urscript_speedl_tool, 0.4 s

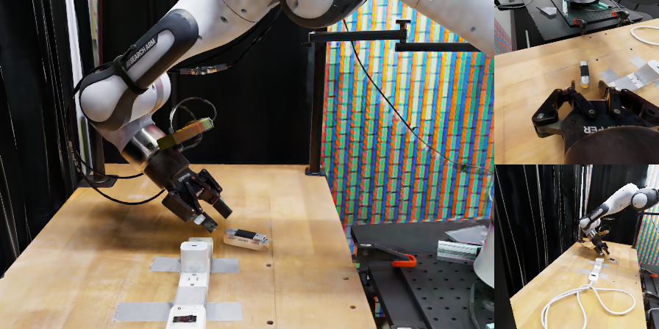R -52 425 881, 72 63 -30, -39 1 -92, 60. Camera 468, 0 34 94, 100 0 0

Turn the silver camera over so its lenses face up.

speedl(in_tool([-0.002, -0.002, 0.045, 0.00, 0.00, 0.00]), a=5)
rq_move(80)
